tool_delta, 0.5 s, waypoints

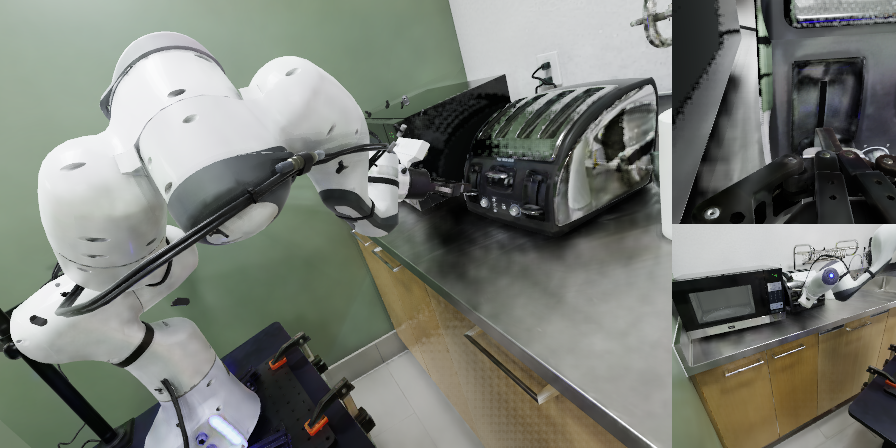R 213 319 774, 85 48 20, 22 2 -98, 0. Camera 658, -14 34 93, 93 38 0

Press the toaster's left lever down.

R498502502498501499500
